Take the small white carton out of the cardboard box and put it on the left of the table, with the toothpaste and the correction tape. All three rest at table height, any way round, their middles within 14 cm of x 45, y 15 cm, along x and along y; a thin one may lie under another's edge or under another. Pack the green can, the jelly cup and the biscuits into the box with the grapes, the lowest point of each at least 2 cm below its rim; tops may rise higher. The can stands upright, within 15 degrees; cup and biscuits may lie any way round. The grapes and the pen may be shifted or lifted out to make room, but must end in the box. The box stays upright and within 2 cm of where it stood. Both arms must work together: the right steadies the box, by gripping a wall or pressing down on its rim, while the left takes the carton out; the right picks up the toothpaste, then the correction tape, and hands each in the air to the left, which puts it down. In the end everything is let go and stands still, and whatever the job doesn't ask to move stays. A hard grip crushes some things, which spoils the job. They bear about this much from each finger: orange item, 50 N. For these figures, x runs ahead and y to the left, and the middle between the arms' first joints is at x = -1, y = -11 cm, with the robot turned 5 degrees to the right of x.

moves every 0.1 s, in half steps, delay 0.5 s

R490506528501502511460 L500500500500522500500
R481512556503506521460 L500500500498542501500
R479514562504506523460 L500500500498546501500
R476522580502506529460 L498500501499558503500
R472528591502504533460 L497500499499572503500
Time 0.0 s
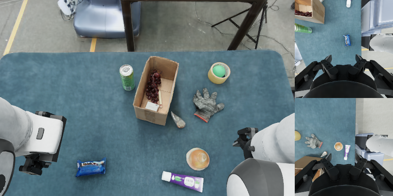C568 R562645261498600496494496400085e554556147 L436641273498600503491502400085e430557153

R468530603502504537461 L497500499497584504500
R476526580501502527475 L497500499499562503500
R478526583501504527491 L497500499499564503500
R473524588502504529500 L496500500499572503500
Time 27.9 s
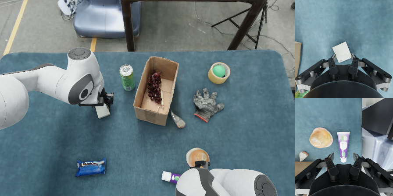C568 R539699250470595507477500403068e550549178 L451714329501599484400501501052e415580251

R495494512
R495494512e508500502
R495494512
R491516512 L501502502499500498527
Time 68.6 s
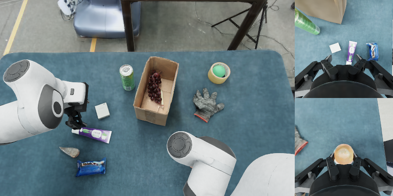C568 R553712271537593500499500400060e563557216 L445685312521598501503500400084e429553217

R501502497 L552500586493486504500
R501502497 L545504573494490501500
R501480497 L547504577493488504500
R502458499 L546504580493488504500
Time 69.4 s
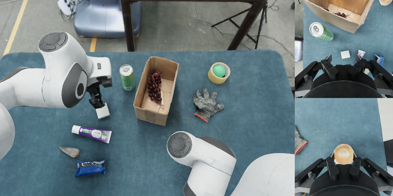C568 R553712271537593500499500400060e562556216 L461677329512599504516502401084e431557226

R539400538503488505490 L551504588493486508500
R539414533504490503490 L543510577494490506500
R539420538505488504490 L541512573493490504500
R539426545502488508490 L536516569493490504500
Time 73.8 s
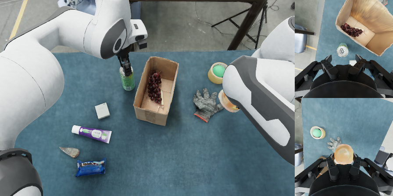C568 R575658315499600500522500402060e561552204 L480671355500600500533500405084e439573247

L502526503
L504552507
L507572508
L509586511
L509586513
L508580514
L507556512
L507532512
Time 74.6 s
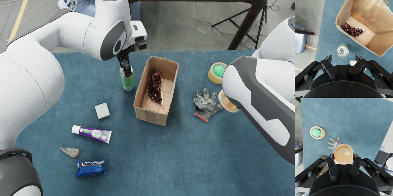C568 R575658315499600499522500402060e562552205 L479674355500600500533500406084e439574248

L507516512
L505506513
L505506513
L504506511
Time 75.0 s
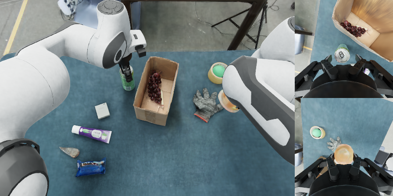C568 R575658315499600499522500402060e562552205 L480685355502600499533499406084e439577251

L504506511502500503460
L506506510501498502460
L504506511501498502460
L502506508500498500460
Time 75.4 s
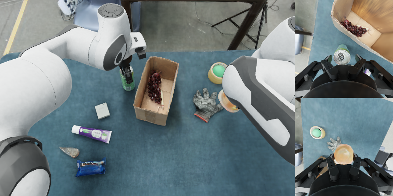C568 R575658315499600499522500402060e562552205 L480687355502600499533499406084e439578252

L500506504498498501460
L500506500498498501460
L499506498498500501460
L499506498
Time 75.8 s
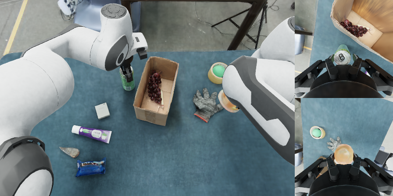C568 R575658315499600499522500402060e562552205 L480687356500600501533501405055e440578252

L499506498
L499506498
L499506498
L499506498
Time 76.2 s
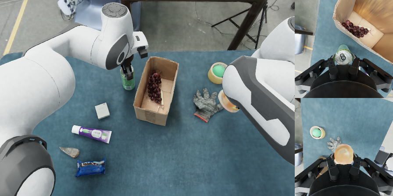C568 R575658315499600499522500402060e562552205 L481687357500600501533500406055e440579253

L499506498
L499506498
L498506497
L498472497
L498438497
L501394493500494500490
L505350488500488500490
L511318478499482498490
L511348471499486498490
L518346463499482494490
L522350453498476492490
L526342449496472493490
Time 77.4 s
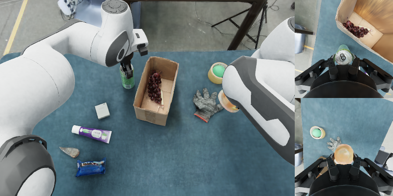C568 R575658315499600500522500402060e562552205 L480681358499600500535501406055e440578252

L537336431496468493490
L532372439498478492490
L542378427498476492490
L547414412498478492490
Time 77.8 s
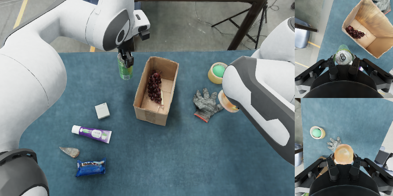C568 R575658315499600500522500402060e562552205 L481661357497600502544503410055e441572246

L556438398496478493490
L561456386496478493490
L543468401494486494490
L540478398496486493490
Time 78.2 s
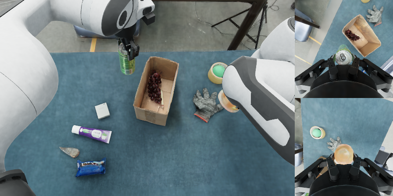C568 R575658315499600500522500402060e562552205 L485643353497600502556504418055e443567241

L534482401496486493490
L535486403498484492490
L534486408501486493490
L525482425501490493490
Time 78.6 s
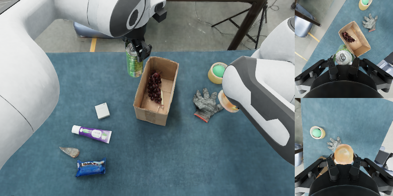C568 R575658315499600500522500402060e562552205 L494638344497600501565503424055e444563235

L519482430501492493490
L513484438501494493490
L514484442501494493490
L513484445501494493490
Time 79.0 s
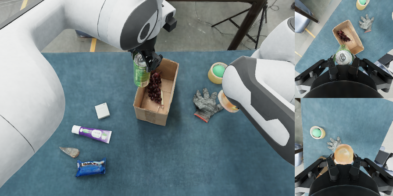C568 R575658315499600500522500402060e562552205 L499639335497600500571502429055e445561230

L514484447501494493490
L512482448501494493490
L512482448500496491490
L512482448500496491490
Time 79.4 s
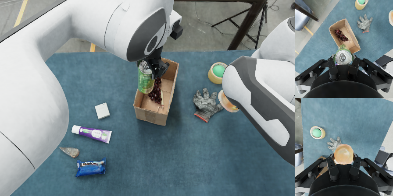C568 R575658315499600500522500402060e561552204 L502640330496600500573502432055e445559227

L508480452501496493490
L505478456501496493490
L503478460501498493490
L500476463501498493490
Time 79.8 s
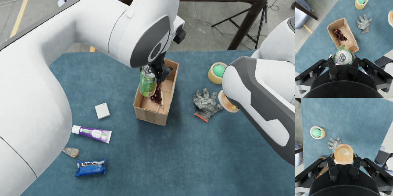C568 R575658315499600500522500402060e561552204 L504641327496600500575503434055e446558226

L501476465501500493490
L501476465501500493490
L499478469502500495490
L494482476
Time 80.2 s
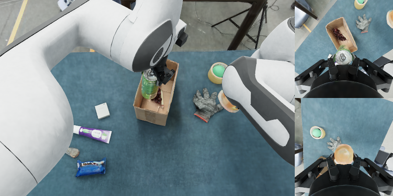C568 R575658315499600500522500402060e561552204 L505642326496600500576502435055e446558225

L491486484
L493492492
L496498500
L498504505
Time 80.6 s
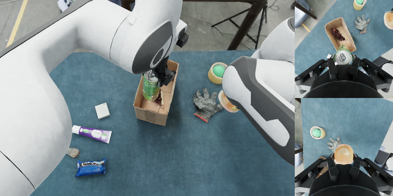C568 R575658315499600500522500402060e561552204 L506640323499600499576500435055e445557223

L502504508
L504504507
L506502506
L507502505
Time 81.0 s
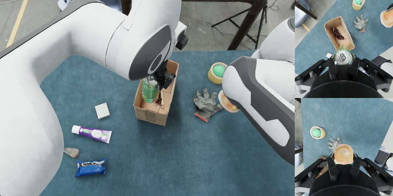C568 R575658315499600500522500402060e561552204 L505638320499600501576501435055e444555219

L507502505
L506502506
L504502507
L504502507
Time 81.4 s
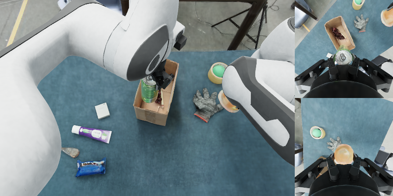C568 R575658315500600500522500402060e561552204 L504638321499600501576501435055e444555218

L504502507
L504500507
L502498503
hold
hold
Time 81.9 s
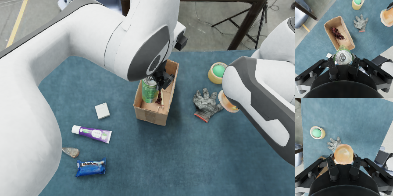C568 R575658315500600500522500402060e561552204 L505639320499600500576501435055e444555219

hold
hold
L498500497
L498528497
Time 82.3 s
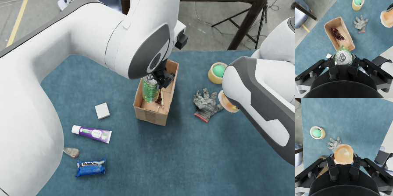C568 R575658315500600500522500402060e561552204 L505639322500600500576500435055e444555220

L500558496
L500586496
L501606497
L498606497
L496604497
L493600499
L491592500506498503490
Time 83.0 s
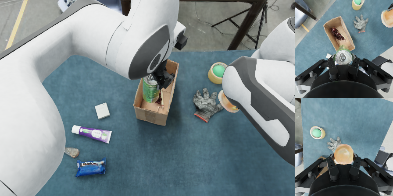C568 R575658315500600500522500402060e561552204 L505643321500600499576499435055e445556221

L489594501507498505490
L486596503506498506490
L485590502507498508490
L486584503507498508490
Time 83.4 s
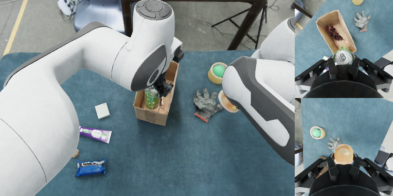C568 R575658315500600500522500402060e561552204 L507659321502600497575497434055e445558226

L488576502508498507490
L489562501507500505490
L491554500507500505490
L491534500507500508490
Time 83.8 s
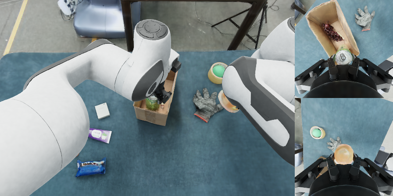C568 R575658315500600500522500402060e561552204 L507672321503600497575496434055e446561230

L491520500507500508490
L491510500508500507490
L494504501508500507490
L492504502508500507514
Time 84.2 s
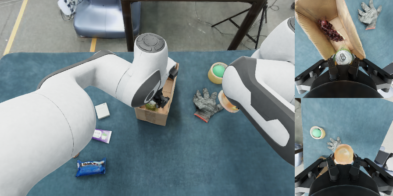C568 R575658315500600500522500402060e561552204 L506682321503600497576496435055e447564235

L491504500508500507514
L494504497506498506514
L494504494505498504508
L492504490
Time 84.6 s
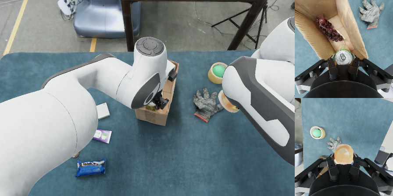C568 R575658315500600500522500402060e561552204 L506684321503600497576496435055e447564236

L491502491
L491500491
L493496495
L496494497
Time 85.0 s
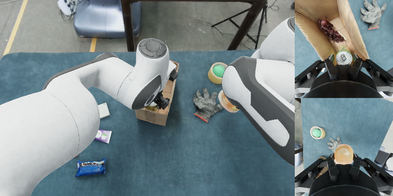C568 R575658315500600500522500402060e561552204 L506684322501600500576500435069e447564236

L499496498
hold
hold
hold
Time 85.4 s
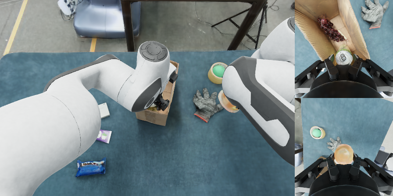C568 R575658315500600500522500402060e561552204 L505685321500600500576500435069e448564235

L501472502
L501442502
L501438502
L493420492496502497509
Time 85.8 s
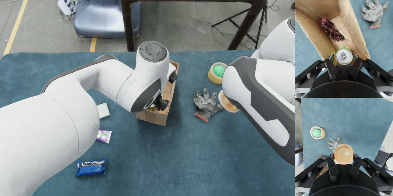C568 R575658315500600500522500402060e561552204 L505684321500600501576501435069e447563233

L490412485495506496509
L488416479494506494508
L471448464498512488500
L454484446498518485500
L436514430501522481500
L449520441501518486500
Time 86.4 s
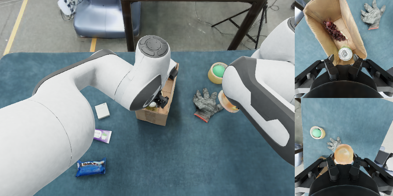C568 R575658315500600500522500402060e561552204 L504674322498600504576504435078e446560229

R482500508 L446522440503518485500
R460500515 L448520440505518484500
R442500523 L445520437505522481500
R451500523 L454512450506516485500
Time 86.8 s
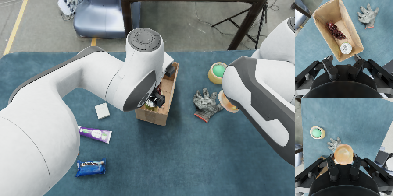C568 R575658315500600500522500402060e561552204 L499668318503600505572502430078e444556221

R441500530 L450512450507516487500
R434502537 L449512448508518486500
R420504545 L443516442509522484500
R434508539 L452512455508516486500
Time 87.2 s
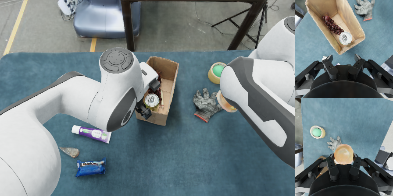C568 R572658315500600500521500402060e561552205 L490673310509599507566499425078e441553213

R431512540 L447512454508516486500
R430512543 L444512453510518485500
R419512547496500505490 L439516447511522483500
R437510539496500505490 L454510459509516488500
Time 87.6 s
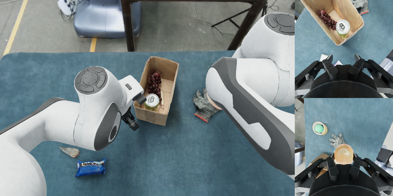C568 R562657318501600501521501402060e560552206 L482676303516598509559498419078e440550206

R430510539494500506490 L455512456509516488500
R428508540493500504490 L459512454510518485500
R419508543495500503490 L453516448511522483500
R435508536495500503490 L465510462508518486500
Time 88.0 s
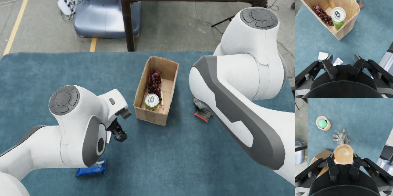C568 R552657323502600502521502402060e559554209 L473680296523597511552497415078e439549199

R430510539493500504490 L463512461508518486500
R428510540493500504490 L464512460509518484500
R418508546493500504490 L458516453510522481500
R436510538493500504490 L472510463508516482500
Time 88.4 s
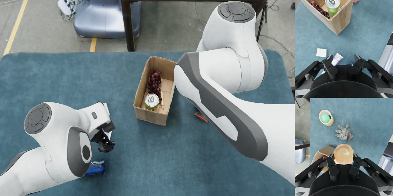C568 R541657327501600503521502402060e559555214 L464684288528595512545498411078e437549195

R434516537493500504490 L472512461508518482500
R434524539493500504490 L471512459509520479500
R427528541495500503490 L461518455510522476500
R443526534495500503490 L474510469507516480500
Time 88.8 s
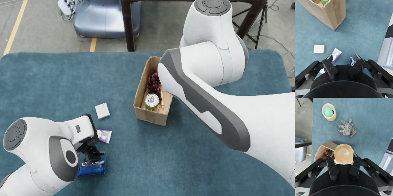C568 R529657332501600503521502402060e558558220 L454689281534593512537499407078e434549193

R463544525493500504490 L467512470507514480500
R485564518493500504490 L463516470509516479500
R497580515495500503490 L453524464510520476500
R498566517 L462520477507514480500
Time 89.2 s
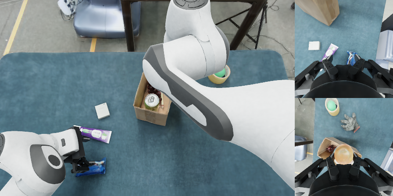C568 R519658336501600503522502402060e557562225 L447693273541591510528498404078e432548192

R494576515 L462524480505514481500
R494586510 L460530481505516484500
R495582507 L463530482503516485500
R497590506 L470526491502512487500
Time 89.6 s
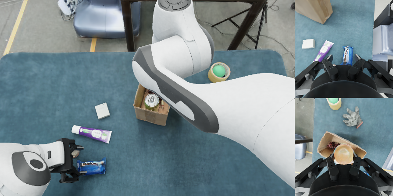C568 R516664337501600501522501402060e556565230 L441695267547588508520499402078e430549193

R498588505 L479518503501508493500
R498582505 L489510513502508495500
R498570505 L493506520502506495500
R496560505 L493504520502506495500
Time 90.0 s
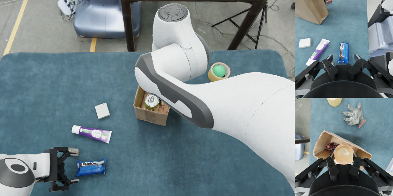C568 R516674338501600501522501403060e557568234 L436698261554584508515500401078e428549194

R496550505 L493504520502506495500
R498542505 L493506516500504496500
R498538505 L492508511
R500536504 L495508503
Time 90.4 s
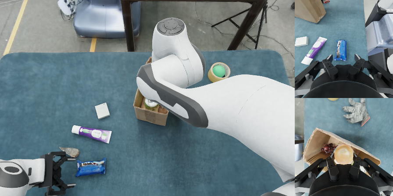C568 R516685338500600500522500403060e556571238 L434700259555583508514500401078e427549197

R497536504 L500504500
R497536504
R497536504 L503496498
R499530503 L504494500
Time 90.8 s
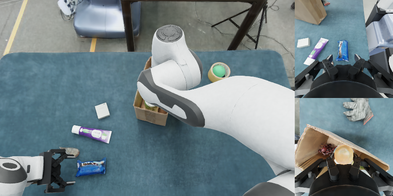C568 R516690338500600500523500403060e556574240 L434700262557582507512500401078e426549200

R499524503 L504494500
R499518503 L504494500
R499516503 L504494500
R499516503 L502494499
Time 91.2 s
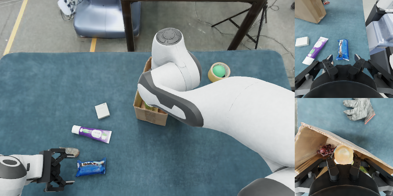C568 R516693338500600500523500403060e556575241 L433701262557582506511499401078e426550203

R499514503 L502494499
R499512503 L502494499
R499506503 L502494499
L502494499
